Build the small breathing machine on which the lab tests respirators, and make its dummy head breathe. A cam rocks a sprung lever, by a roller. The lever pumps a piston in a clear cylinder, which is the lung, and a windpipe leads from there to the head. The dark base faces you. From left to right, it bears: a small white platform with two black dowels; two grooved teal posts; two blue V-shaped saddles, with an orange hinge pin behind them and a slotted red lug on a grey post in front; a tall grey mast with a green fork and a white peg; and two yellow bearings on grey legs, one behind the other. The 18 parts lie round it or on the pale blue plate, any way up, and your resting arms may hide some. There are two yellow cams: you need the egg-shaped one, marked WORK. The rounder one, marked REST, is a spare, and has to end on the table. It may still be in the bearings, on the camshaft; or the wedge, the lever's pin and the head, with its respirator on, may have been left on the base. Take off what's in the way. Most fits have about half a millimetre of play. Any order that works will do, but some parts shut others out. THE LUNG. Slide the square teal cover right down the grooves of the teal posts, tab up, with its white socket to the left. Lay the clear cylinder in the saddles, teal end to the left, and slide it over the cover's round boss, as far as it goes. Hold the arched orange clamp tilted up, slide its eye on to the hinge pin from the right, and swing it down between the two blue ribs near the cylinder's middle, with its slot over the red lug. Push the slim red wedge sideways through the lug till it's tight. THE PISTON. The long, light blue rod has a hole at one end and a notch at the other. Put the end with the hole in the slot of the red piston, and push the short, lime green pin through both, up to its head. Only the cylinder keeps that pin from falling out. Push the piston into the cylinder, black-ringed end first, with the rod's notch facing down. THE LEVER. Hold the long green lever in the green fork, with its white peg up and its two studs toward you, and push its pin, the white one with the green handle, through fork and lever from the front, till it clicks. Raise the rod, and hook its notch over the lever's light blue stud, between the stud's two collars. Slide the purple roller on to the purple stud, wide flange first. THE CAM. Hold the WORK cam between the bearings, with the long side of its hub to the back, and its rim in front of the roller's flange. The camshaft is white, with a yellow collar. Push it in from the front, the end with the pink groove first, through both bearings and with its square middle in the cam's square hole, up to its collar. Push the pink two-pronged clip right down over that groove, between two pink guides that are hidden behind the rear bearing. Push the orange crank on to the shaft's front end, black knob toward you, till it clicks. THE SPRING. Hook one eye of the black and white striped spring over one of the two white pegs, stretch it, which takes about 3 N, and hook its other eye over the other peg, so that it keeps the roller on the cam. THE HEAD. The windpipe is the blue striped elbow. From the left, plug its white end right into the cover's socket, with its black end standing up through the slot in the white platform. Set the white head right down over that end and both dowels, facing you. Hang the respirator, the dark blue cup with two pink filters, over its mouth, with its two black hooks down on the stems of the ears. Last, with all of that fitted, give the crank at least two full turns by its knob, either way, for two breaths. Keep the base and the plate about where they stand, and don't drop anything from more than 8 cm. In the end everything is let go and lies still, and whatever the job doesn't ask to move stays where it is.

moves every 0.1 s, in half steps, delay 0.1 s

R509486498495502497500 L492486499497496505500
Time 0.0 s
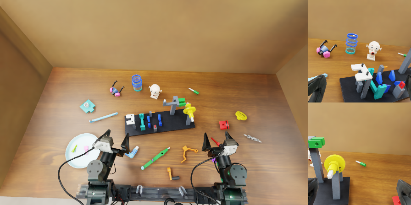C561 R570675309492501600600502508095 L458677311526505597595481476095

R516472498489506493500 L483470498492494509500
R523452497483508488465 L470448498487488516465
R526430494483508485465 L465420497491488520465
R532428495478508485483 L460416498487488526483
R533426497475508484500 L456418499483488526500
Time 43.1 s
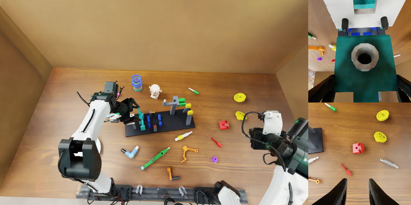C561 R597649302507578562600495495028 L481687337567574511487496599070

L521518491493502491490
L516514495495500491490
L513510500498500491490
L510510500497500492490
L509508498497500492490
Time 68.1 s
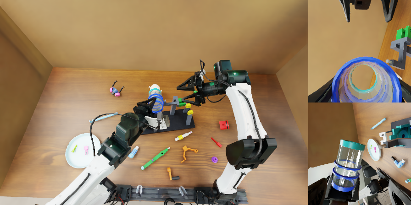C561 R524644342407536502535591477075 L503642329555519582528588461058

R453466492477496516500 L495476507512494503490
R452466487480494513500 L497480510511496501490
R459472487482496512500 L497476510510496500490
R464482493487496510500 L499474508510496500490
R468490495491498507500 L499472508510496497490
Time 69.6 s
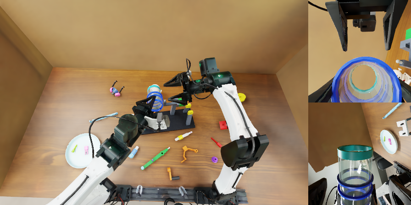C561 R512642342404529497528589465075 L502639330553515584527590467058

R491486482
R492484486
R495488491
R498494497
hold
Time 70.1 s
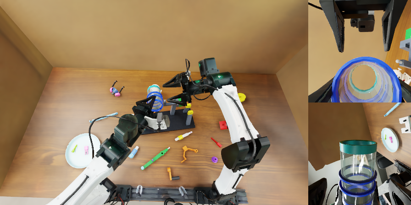C561 R511640340404528496528590466075 L502639330553515584527590467058

hold
hold
R487508493499498498500
R470516485497498500500
R464520483
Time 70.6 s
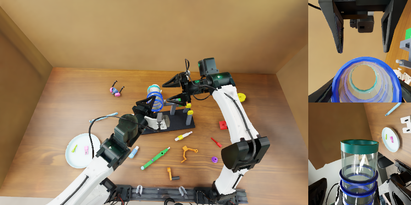C561 R509641339404527495527591469075 L502639330553515584527590467058

R466520486490500497500
R473518496489502496500
R477520500492504496500
R487518503493504495500
R491516502492506493500
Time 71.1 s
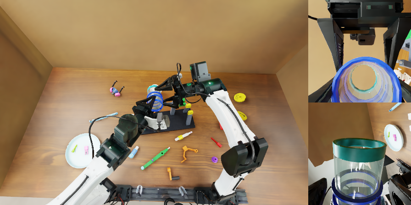C561 R502642337404525492526591468075 L502639330553515584527590467058

R491514505497506492500
R491514505498506494500
R492512509498504494500
R493510513501504494500
R492506519502504496500
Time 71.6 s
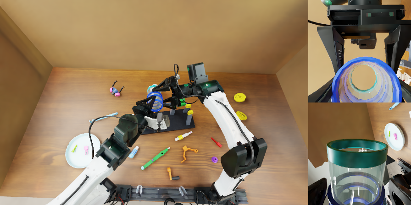C561 R500643336404525492526590467075 L502639330553515584527590467058

R492506522502506496500
R495506522502506496493
R498510520501506494493
R496510518501504494500
R496510518501504494500
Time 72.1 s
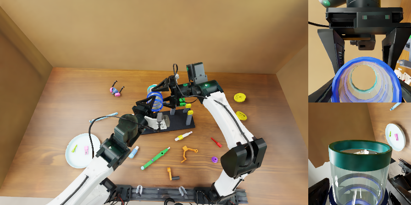C561 R499642337403525493526591467069 L502639330553515584527590467058

R498510517501504494500
R498512517501504494500 L502504499
R500514516499504496494 L502506499
R500512510500502497494 L502506499
R501508504 L502506499
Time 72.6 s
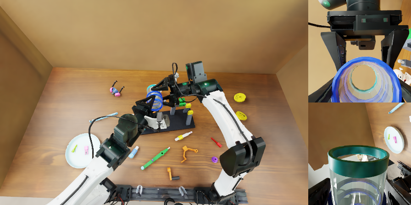C561 R499643338404527494527590467066 L502638330552514584527591468058

R501506504 L502506499
R501506504 L502506499
R501506504 L503506498
R502504503500500500481 L503504498
R502504503500500500481 L503504498
R502504503500500500482 L503504498
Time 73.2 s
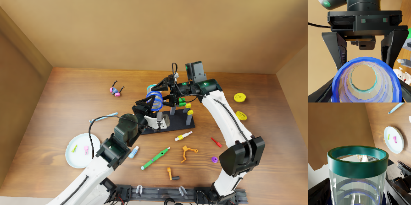C561 R499643339404527494527590467065 L502639330552515584527591467058

R501504502 L502504496
R501504502 L502504496
R501504502 L502504496
R501504502 L502504496
R501504502 L502504496
L502504496
L503502498
L503502498
L503502498
L503502498
L503502498
hold
L502502496
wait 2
R501498502502502499514
R501498502502502499512
R502498499500500500509
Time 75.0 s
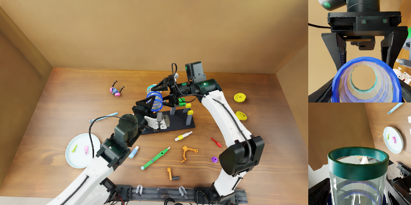C561 R499644340404528495528591468076 L503639329555515582526590466058

R501496494 L493498508503492500490
R499494493 L489498512503490500490
R499494493 L487498513501488502490
R518496504495500504500 L487496513501490502490
R534498514495502504500 L489496512501492502490
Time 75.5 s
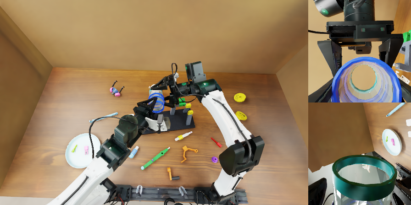C561 R499645339404529495529590467076 L503640328555515582526590466058

R530496515 L493496508
R528486513 L495496507
R525474503507496505500 L498496504
R531468504509496505500 L498496504
R529468508513498507500 L500496503
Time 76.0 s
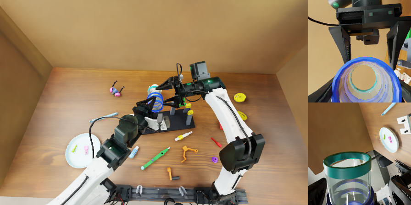C561 R505647341405530495529587460076 L502640329553515583526591467058

R523470507513498507500 L500494503
R525464496512496506500 L500494500
R525458490512496506500 L500492500
R518462494515496506500 L502492499
R509470498515496506500 L502492499
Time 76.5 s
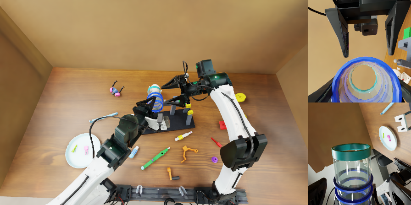C561 R510644340405530495529588462076 L502640329553516583526591466058

R503476500512496506500 L502492499
R501478502509498505500 L500494500
R501480502507498505500 L500496500
R501480502504500505500
R501484502504500505500
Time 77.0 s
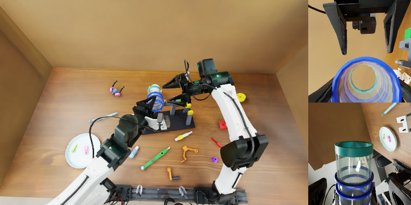C561 R511642340404529495529590466076 L503639329553515584526591467058

R501490502
R500492500
R500494500
R502496499
R502496499
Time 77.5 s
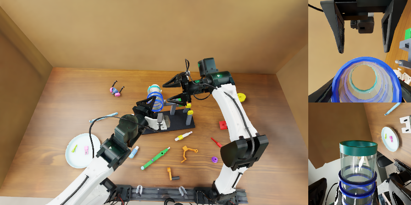C561 R511641340404527495528590467076 L503639329553515584526591467058

R502496499
R500496497
R500496497
hold
hold
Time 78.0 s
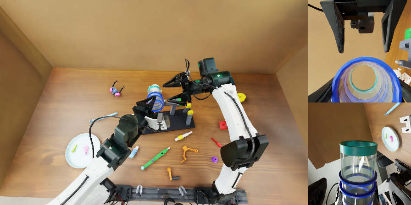C561 R511641340404527495527590466076 L503639329553515584526591467058

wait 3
R479498483
R462500471504500499500
R458504460495502497500
R452514462488500494500
R457526478484502492500
R470534491484504492500
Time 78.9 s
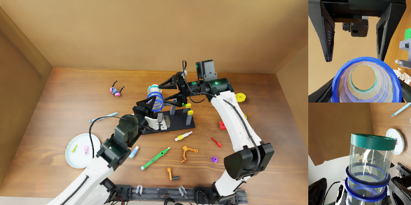C561 R505638337403525497525593474076 L502639329552515584526591467058

R470534491484502492500
R468528489488500494500
R474522490492500493500
R477522493493500495500
R480522498493500495500 L503500498
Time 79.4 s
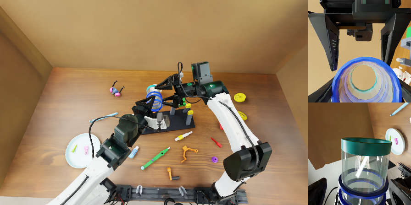C561 R502640338403526498525592469076 L502639330551515584527591468058

R481524502495500497500 L503500498
R479528506495498497500 L505502496
R479530509495498497500 L505502496
R481530508493498495493 L506504495
R481530508493498495493 L506504495
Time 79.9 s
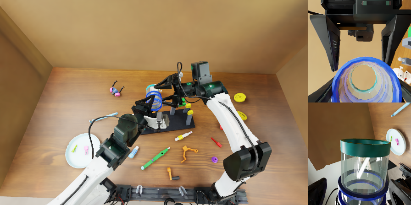C561 R502640338403525498525592468073 L501639330551514585527591468058

R481530508496498495500 L506504495
R481526505 L506506495
R481524505 L506504495
R481524505 L505504496
R484522505498498497494 L503506498
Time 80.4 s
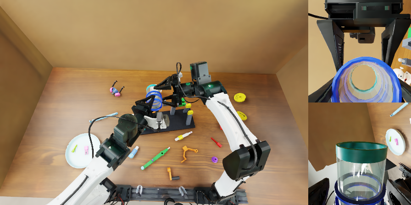C561 R501642339403526498525591468070 L502639330552514584527591468058

R492512503499500498494 L498504501
R500504503 L492504506500494500490
L491504507500492500490
L491504507500492500490
L491504507500492500490
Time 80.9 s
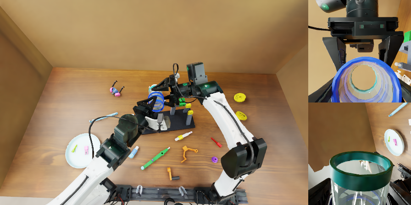C561 R499644339404527497526591468064 L503639329555515582526590466058

R502502499499500498482 L492504506500494500490
R502502499499500498482 L494504505
R500500497500500500488 L495506504
R500500497503498500489 L495506504
R500500497502498499489 L495506504
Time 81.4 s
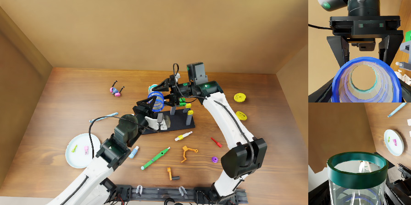C561 R499644339404527497527590466058 L503638329554514583527591467058

R500500497503498500489 L495506504
L495504504
R499496498 L494504505
R498496497 L494504505
R499496498 L495502504
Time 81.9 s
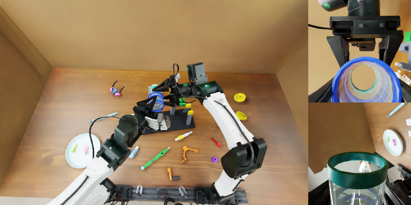C561 R500644339404528498527590466058 L503639329554514583527590467058

R499496498 L497502502
R499496498 L497502502
R499496498 L497502502
R499496498 L497502502
R499496498 L497502502
R499496498
R499496498
R499496498
R499496498
R499498498
L498502501498498501514
L498502501498498501513
R499496498 L498500501500498500509
R500496497490502500490 L503500498
